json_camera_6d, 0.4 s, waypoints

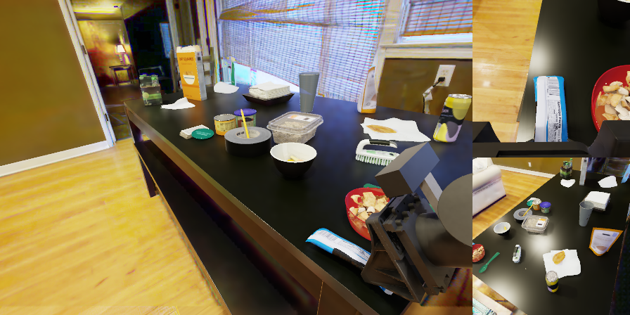R 203 161 329, -44 34 83, 77 -34 54, 38. Camera 324, -6 -89 -45
{"arm": {"position": [0.203, 0.161, 0.329], "rotation": [-0.464, -0.879, 0.108, 0.768, -0.339, 0.544], "gripper": 0.038}}

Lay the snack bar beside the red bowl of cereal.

{"arm": {"position": [0.202, 0.157, 0.332], "rotation": [-0.443, -0.890, 0.105, 0.781, -0.326, 0.533], "gripper": 0.027}}
